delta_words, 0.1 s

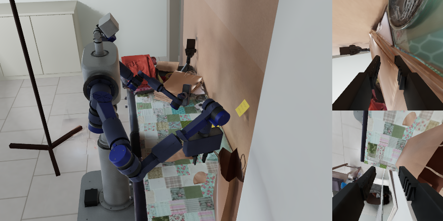R 136 920 979, -6 100 6, 93 4 36, 34. L 167 1245 2035, 25 45 86, -13 89 -43, 21. Camera 1311, 0 56 83, 100 0 0

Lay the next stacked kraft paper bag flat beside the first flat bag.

R open 1 L up 17 away 1 tipaway 4 tipright 1 close 8
